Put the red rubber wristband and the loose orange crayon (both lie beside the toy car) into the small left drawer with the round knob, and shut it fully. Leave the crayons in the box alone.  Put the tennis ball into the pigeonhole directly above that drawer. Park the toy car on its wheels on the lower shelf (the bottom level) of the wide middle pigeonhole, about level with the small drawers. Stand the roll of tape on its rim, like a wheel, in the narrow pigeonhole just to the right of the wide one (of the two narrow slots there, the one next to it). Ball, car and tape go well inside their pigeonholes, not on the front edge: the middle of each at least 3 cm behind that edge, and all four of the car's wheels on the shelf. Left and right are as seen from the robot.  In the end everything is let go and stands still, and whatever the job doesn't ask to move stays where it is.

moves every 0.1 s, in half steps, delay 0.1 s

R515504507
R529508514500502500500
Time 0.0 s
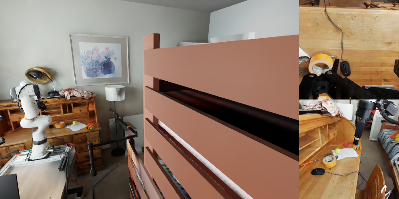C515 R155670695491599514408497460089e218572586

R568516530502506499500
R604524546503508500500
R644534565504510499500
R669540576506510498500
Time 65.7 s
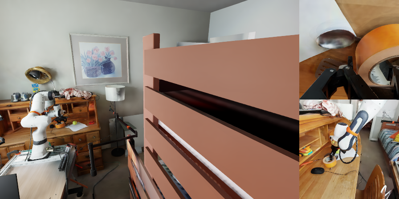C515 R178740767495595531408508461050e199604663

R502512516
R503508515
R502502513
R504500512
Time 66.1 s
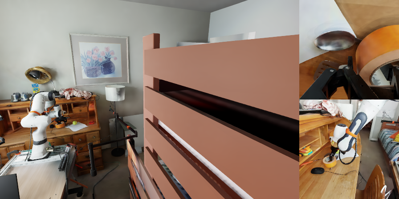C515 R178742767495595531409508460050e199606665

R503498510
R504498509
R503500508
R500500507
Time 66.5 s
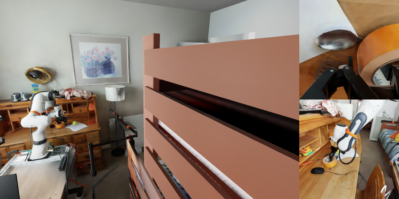C515 R178741768496595531408509461050e199606665

R498500504
R496500501
R496500501
hold
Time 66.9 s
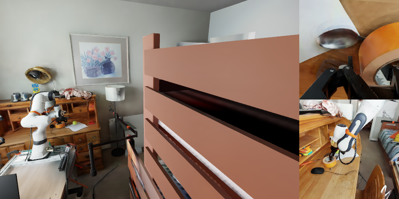C515 R178742769496595532408509462050e199606665

hold
hold
hold
hold
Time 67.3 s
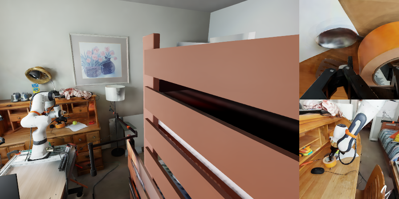C515 R178742769496594533408509462050e198606665

hold
hold
R499500498499500498460
R499498498499500498460
R499498498499500498460
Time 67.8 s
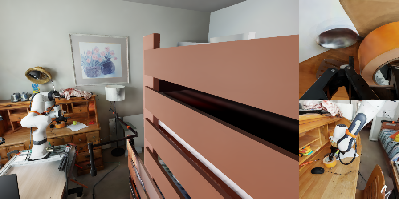C515 R178742769496594533408509462041e198606665

R500498497499500498464
R502498499499500498473
R502498499500500500476
R502482499498500501476
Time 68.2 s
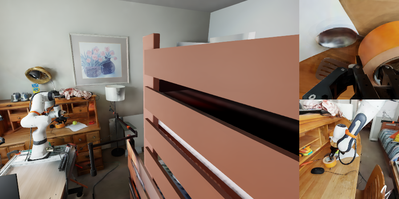C515 R178741769497594533408510462024e198606665

R502468499498500501476
R501438494498498497490
R502408489498496494490
R501402470497486478490
R499410447493478463490
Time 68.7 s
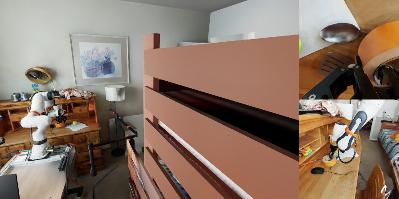C515 R178737770498595532409512460024e196604662

R496428422493472449490
R494446406492468440490
R496456405491466435490
R502460410491464435490
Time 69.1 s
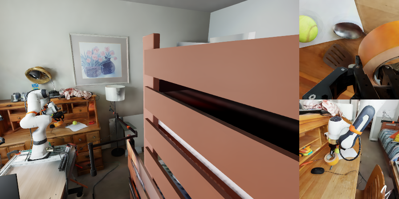C515 R177727761523592531426538444024e186598652

R505460421491464433490
R508462428491464433490
R508464435491464433490
R507468441491464433490
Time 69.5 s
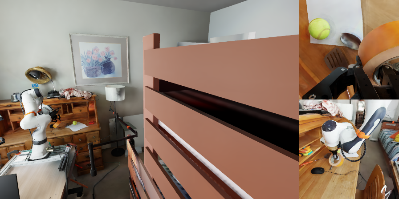C515 R176723752546582535452556432024e176596644

R509472450492466430490
R508478455492466430490
R506484464492466430490
R505486469491466433490
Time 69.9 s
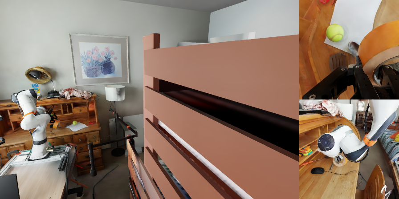C515 R176719746565563543487565425024e168597637

R508488477490470438490
R509490481489474444490
R511498487490480455490
R510506490491486463490e476526497
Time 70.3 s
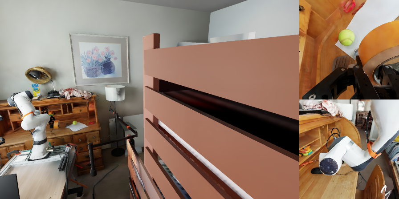C515 R175718743573543553517564425024e160602634

R513516494493490473490e482526506
R511524495493494480490
R507532495492498486490
R504536495493500490490
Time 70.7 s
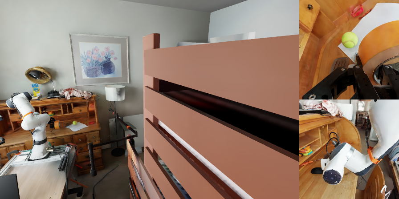C515 R176720742574535557529561426024e156606633

R504540495493500493490
R505542494494502495490
R505542494495502496490
R505544494494504499490
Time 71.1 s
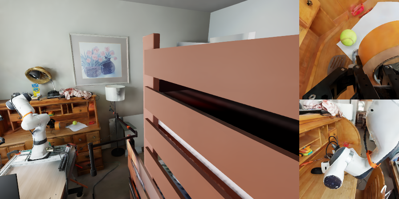C515 R175724742575533558532559426024e154610634

R505534494494504499490
R507526495494504502490
R507518493494504502490
R507516493494504502490
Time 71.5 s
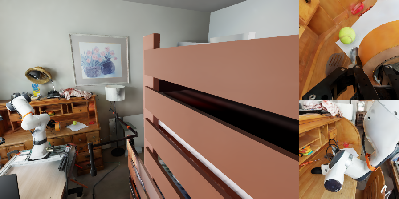C515 R175727743575532559533559426024e153613635

R507514490494504502490
R507516490494504502490
R509512491494504502490
R505508494496504501490
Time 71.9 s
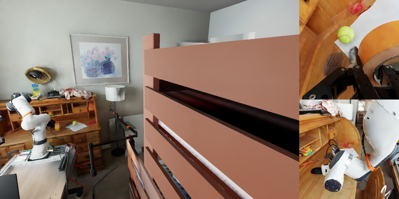C515 R176728742575533558532559426024e153613635

R504504495
R501504492
R501504492
R501504492
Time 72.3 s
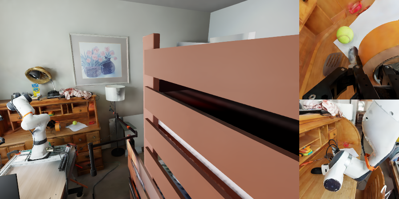C515 R176729743575533557531559425024e153613636

R501504492
R501504492
R501504492
R501504492
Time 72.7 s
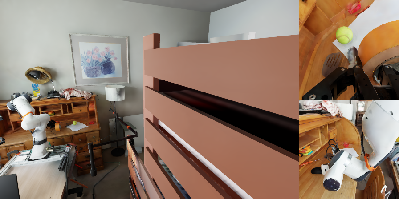C515 R176729743576533556531558425024e153613636

R501504494
R501502494
R501502494
R501502494498500501520
R501502494498500501520
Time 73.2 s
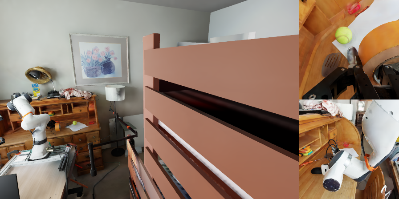C515 R176729742576533556531558424024e153613636

R501502494498500501520
R498496501500498500512
R487486499
R475480493
